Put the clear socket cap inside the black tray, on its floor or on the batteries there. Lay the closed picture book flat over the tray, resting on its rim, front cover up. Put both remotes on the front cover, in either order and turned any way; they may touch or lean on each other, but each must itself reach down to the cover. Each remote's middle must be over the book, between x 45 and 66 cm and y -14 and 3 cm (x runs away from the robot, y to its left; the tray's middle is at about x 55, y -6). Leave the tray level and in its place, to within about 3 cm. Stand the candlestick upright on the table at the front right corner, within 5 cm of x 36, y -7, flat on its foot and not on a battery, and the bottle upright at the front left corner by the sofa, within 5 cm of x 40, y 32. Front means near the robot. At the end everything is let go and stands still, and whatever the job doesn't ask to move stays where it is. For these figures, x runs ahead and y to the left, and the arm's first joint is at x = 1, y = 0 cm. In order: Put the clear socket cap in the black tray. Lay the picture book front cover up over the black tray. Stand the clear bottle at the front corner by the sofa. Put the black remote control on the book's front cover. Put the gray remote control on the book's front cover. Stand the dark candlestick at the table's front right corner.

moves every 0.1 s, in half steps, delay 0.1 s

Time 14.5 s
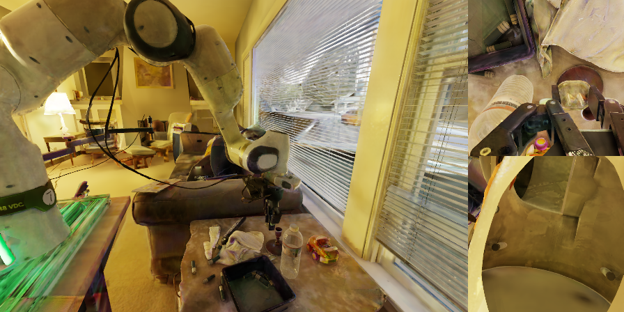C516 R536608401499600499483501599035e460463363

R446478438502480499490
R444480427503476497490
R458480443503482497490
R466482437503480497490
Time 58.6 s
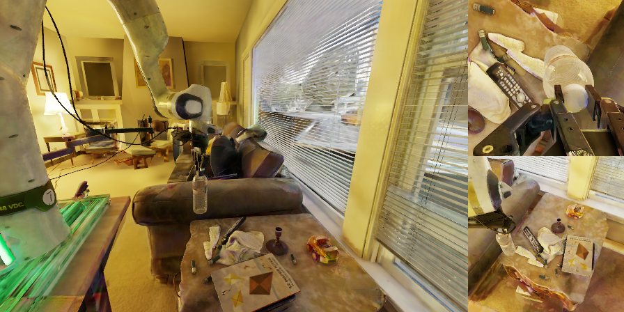C516 R465572439497600498443500582029e418425373

R486596523505500493490
R496580517505500493490
R505570514505500493490
R510558518505502493490
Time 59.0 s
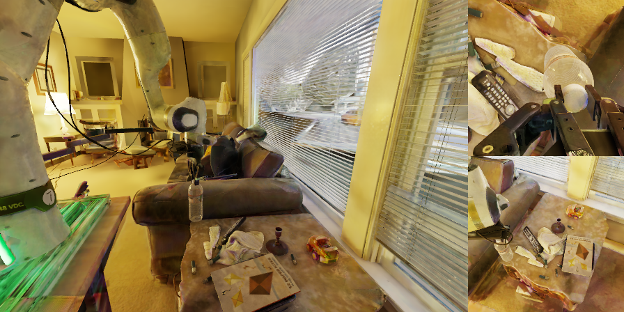C516 R461584440497600498442500581029e421430379

R514550519503502492490
R516544521503502492490
R514538519503502492490
R514534519505500493490
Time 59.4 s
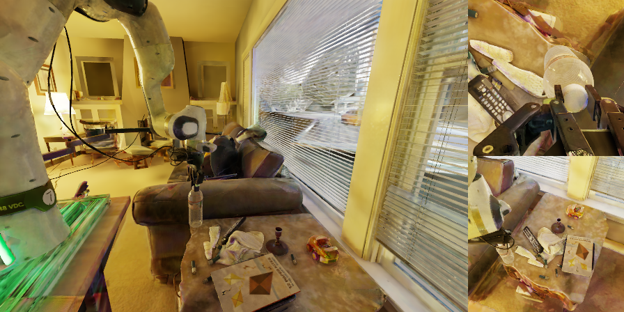C516 R461591440497600498442500582029e424434383

R513530518505500493490
R513528518505500493490
R512526516506500492490
R513526515506500492490
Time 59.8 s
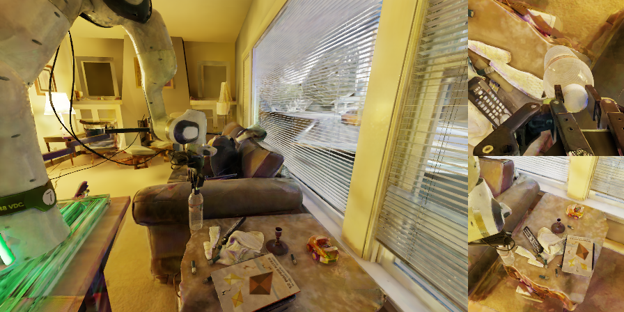C516 R461594441496600498442500582029e425437385

R512520514503500492490
R512516514503500492490
R512510516503500492490
R510506518505500493490
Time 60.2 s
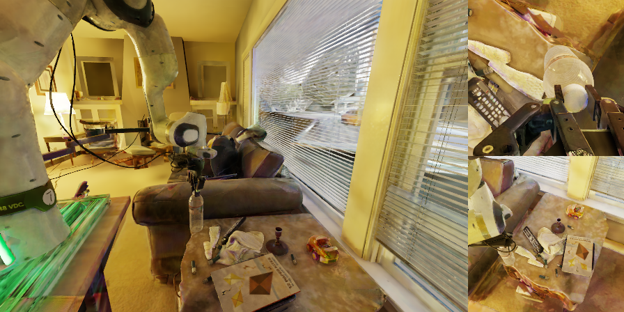C516 R461597440497600498442500581029e426438386

R509506516505502493490
R510506515505502493490
R506506510503502495490
R504506507
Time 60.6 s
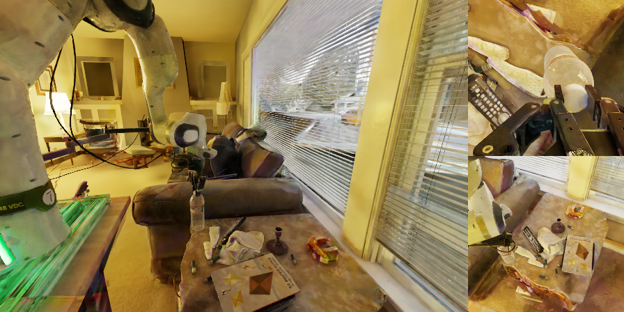C516 R462597442499600499442500582029e426439387

R503504503
hold
hold
hold
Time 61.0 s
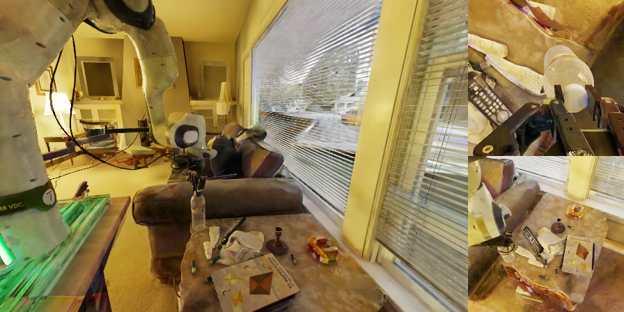C516 R462597443500600500443500582029e426439387

hold
R500500500500500500527
R500500500500500500527
R500500500500500500527
R499500498500500500519
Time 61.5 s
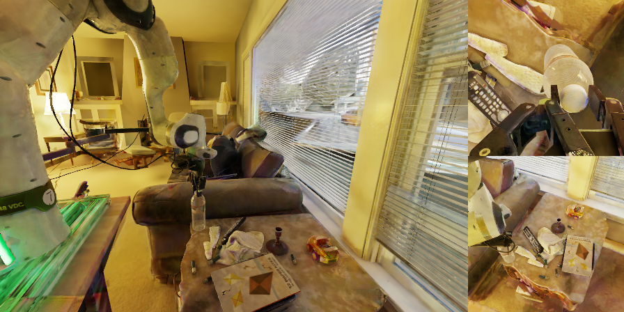C516 R463597443500600500443500582041e426439387

R497500497500498500510
R497500497
R497500497
R497500497
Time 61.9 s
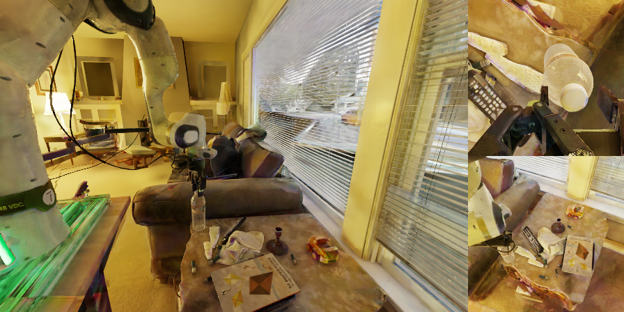C516 R463597443500600500442500582056e426439387

R497500497
R497500497
R497500497
R497500497
R505456496
R514410498498498501500
R543416494497490503500
R566434487492480507500
R585466482489474509500
R570490486489478509500
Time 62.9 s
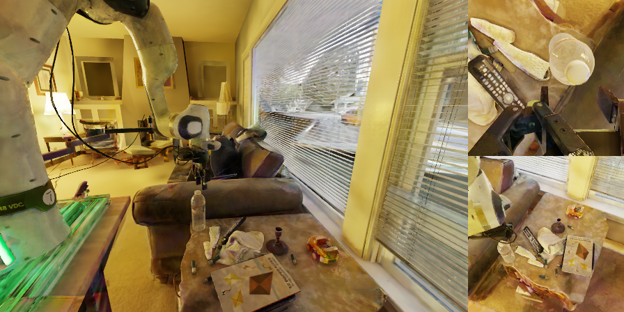C516 R469588443501600500439501579056e425435383

R570514495491476511500
R569534503491474511500
R579546508489470512500
R567542510491476511500
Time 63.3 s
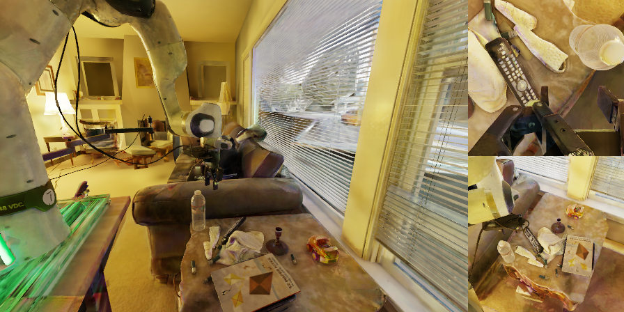C516 R480589440499600496430503572056e430438382

R566552511492476512500
R564560513492474512500
R568568515491472514500
R557560514491476511500
